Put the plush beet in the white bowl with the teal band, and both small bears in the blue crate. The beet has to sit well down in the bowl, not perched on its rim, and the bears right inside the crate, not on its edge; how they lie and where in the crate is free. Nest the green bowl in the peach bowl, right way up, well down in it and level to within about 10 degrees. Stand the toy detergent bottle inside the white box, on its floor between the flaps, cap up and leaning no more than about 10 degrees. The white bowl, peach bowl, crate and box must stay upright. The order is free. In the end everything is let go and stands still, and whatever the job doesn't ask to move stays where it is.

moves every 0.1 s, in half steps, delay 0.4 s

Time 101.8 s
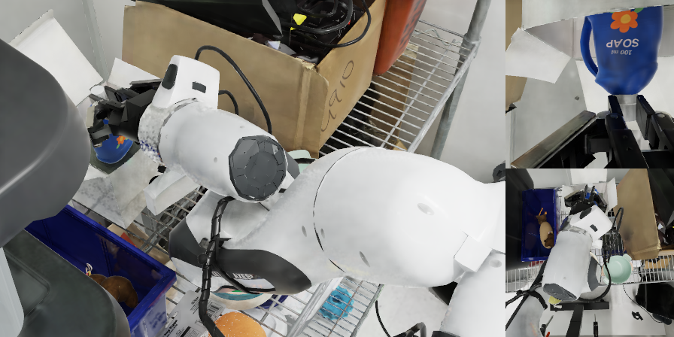C551 R447671419437538567427501431020e554609308

R502504498
R502504498
R502504498
R502504498
R502504498
R502504500498502498530
R502504500498502498530
R502504500498502498530
R500494500502500500522
R500486502504500502512
R498482504
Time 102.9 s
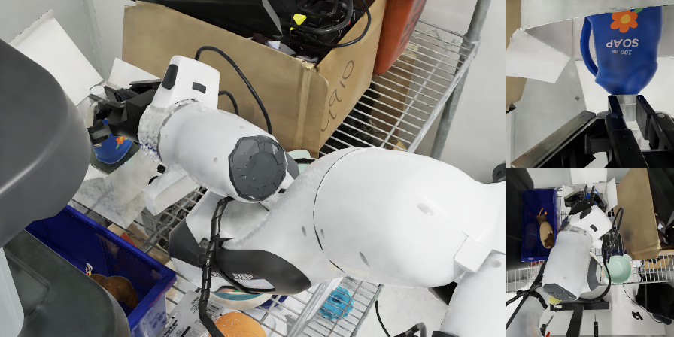C551 R447672419437539567427500432024e554609308

R498482504
R498482504
R498482504
R498484502
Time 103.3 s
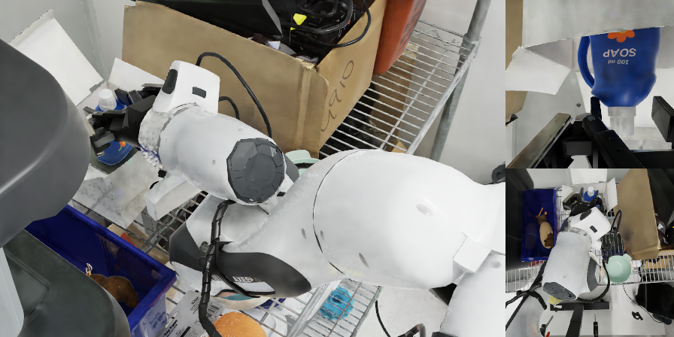C551 R447674418438541567427500432050e554609307

R498488502
R500494500
hold
hold
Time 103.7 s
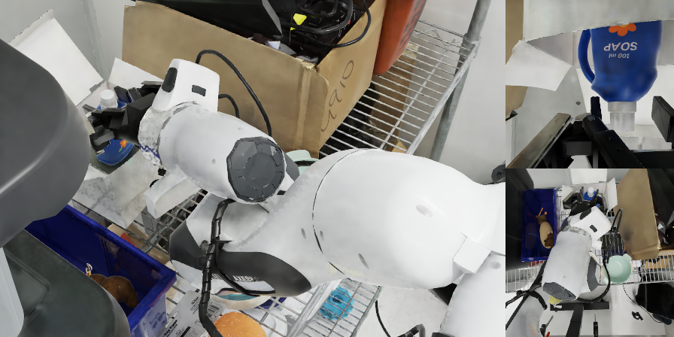C551 R447673418438540567427501432050e554609307

hold
hold
hold
R513490485
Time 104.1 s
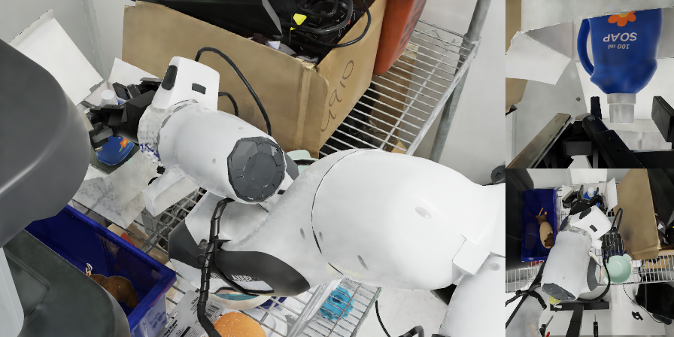C551 R447671418437539568427500432050e554609307

R527476473
R544462460494500494500
R558452451487500489500
R571438441477500477500
R583430430469498469500
R567450435471498473500
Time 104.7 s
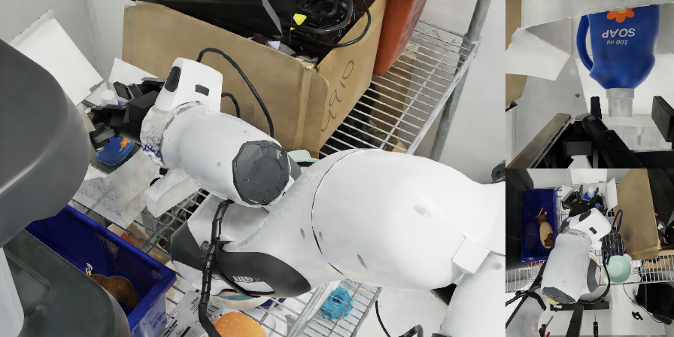C551 R448670417437537568427500432050e554606306

R550472444475498479500
R532496455483498487500
R518516465487496489500
R511524475492496490500
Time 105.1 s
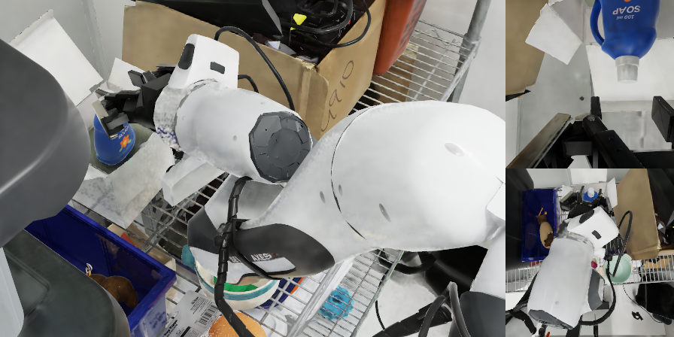C551 R455661414440544566426501432050e555589304

R505520482494496492500
R504506490496498494500
R502496498
R502490504
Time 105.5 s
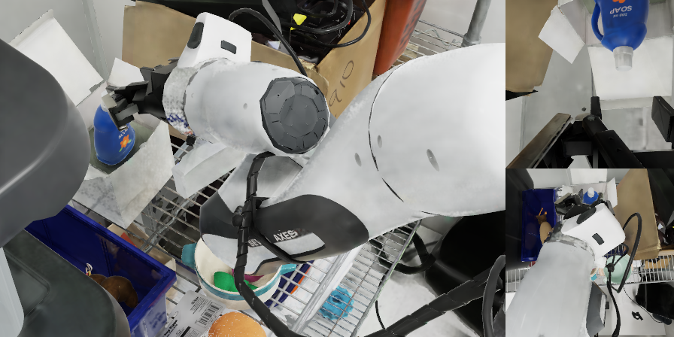C551 R460657409442551564426500433050e559576302

R500492504
hold
hold
R498506500
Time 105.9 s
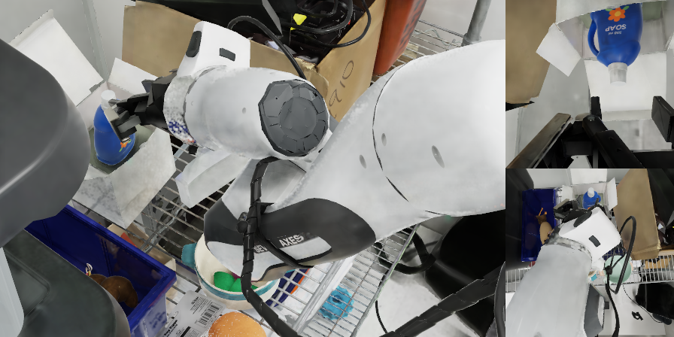C551 R460659407443555562427501432050e560575301

R498504500
hold
hold
hold
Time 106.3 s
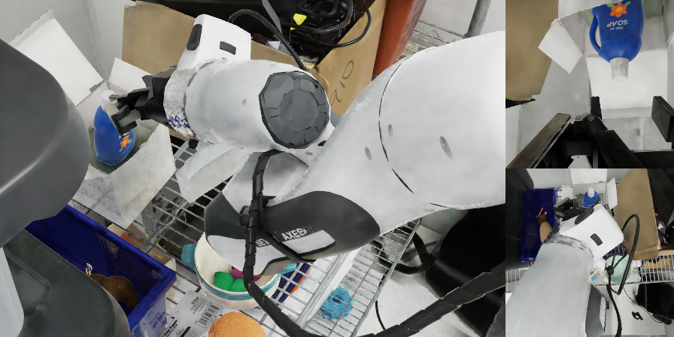C551 R461658408443555561427501432050e560574302

hold
hold
hold
hold
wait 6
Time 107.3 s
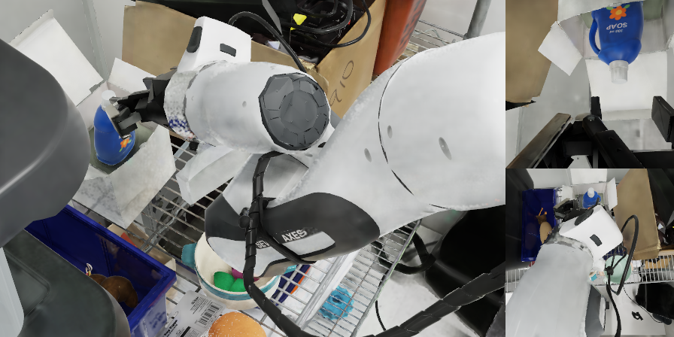C551 R461659407443555561427501432050e560574302

done
